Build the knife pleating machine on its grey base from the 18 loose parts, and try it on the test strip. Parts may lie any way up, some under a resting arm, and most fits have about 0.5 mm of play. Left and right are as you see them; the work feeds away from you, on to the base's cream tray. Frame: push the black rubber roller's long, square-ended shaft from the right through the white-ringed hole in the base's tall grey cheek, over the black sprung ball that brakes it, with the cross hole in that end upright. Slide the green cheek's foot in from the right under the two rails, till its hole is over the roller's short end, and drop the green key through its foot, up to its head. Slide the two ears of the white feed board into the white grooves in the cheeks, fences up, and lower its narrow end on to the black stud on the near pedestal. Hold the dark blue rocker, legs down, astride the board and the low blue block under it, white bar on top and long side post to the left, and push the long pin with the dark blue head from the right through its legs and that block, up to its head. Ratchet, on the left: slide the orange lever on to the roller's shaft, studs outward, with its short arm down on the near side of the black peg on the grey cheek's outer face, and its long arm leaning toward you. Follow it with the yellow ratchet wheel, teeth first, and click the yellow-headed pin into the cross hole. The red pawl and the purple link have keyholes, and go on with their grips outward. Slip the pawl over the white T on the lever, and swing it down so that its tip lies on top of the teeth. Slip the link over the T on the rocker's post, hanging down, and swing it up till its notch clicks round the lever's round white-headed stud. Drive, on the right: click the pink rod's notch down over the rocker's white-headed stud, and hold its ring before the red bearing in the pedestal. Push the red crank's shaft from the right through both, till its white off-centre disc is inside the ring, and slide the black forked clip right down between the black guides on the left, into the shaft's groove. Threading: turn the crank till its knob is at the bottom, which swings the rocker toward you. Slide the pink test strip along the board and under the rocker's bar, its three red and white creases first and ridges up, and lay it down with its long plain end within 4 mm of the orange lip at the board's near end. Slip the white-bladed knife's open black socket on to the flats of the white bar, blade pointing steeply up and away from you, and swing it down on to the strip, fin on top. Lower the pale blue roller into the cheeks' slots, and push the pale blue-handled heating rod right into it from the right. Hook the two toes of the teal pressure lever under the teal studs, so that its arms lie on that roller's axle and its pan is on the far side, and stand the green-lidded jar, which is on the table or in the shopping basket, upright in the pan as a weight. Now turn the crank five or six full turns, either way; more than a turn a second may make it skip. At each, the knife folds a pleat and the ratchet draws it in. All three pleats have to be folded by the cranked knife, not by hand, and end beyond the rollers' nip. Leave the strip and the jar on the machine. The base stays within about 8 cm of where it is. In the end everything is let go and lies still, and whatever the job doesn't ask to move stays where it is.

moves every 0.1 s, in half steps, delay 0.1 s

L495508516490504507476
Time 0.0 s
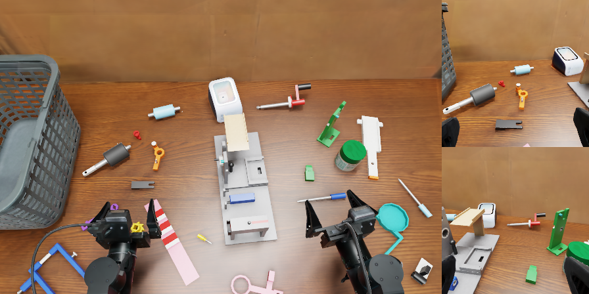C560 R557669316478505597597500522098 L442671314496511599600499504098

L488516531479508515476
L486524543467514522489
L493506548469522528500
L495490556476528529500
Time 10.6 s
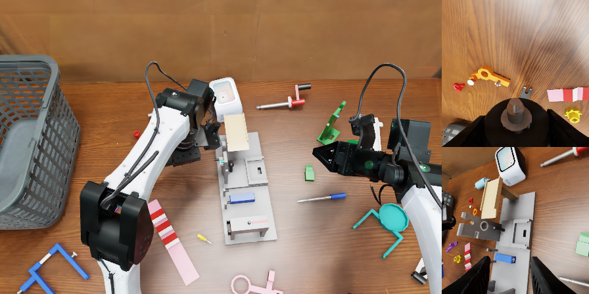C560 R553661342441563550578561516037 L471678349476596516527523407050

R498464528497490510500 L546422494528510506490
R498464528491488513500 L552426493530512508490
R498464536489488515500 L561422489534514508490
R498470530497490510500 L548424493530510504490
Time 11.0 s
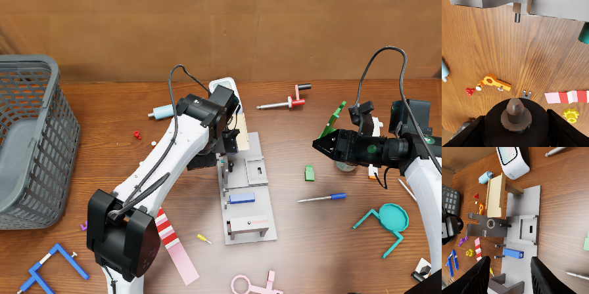C560 R553659345435565541574566512037 L481675346474594524518529406050

R498468528497490512500 L546428494530510504490
R498464528493490512500 L554434495532510504490
R496466538489488515500 L568434490534512506490
R498472530497490512500 L552438495530510502490
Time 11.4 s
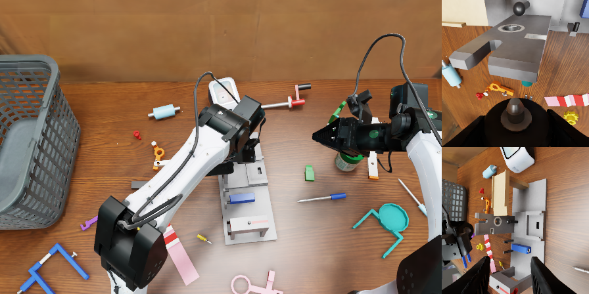C560 R552657348431565531570571507037 L491672341473591531508535407050

R498474530497490512500 L552442499532508498490
R495470526493490514500 L562448501532510496490
R496468536493490514500 L586454491534514496490
R498476530499492512500 L582458492528512493490
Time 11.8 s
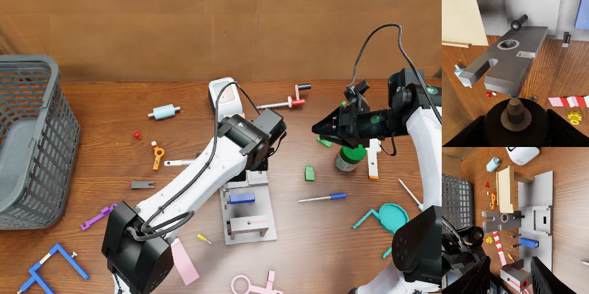C560 R552655351426564521566575501037 L496670340469586541501544410050

R499482522506494508500 L591472487523512489490
R499482512508496508500 L611484482523516485490
R498482508508498506500 L597492487524512493490
R498486508506498506500 L558488501520506497490
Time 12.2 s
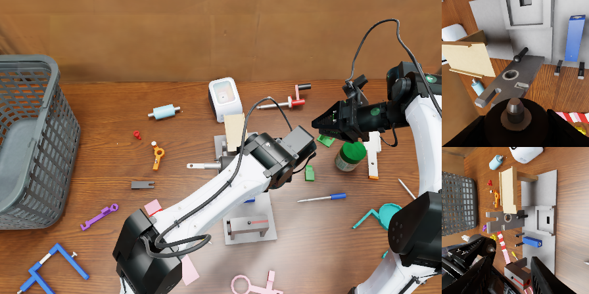C560 R552654353425563520565576502037 L512671335479584549495550413050

R500486508506498506500 L554490507522502497490
R500490508506500504500 L563490511528502495490
R500494504 L579498510530504494490
L558490507524504497490
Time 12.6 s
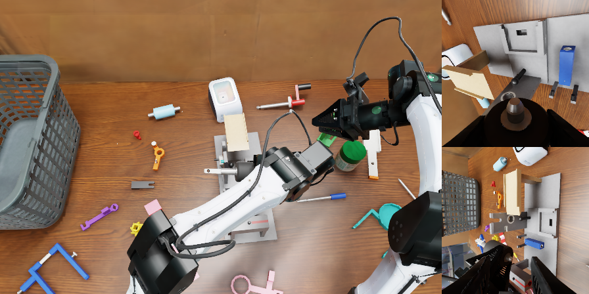C560 R552652354424561521563577505037 L522676334482582555493554416050

L553496517526500497490
L558496531530496490490
L566506537534494490490
L557512551532490490490
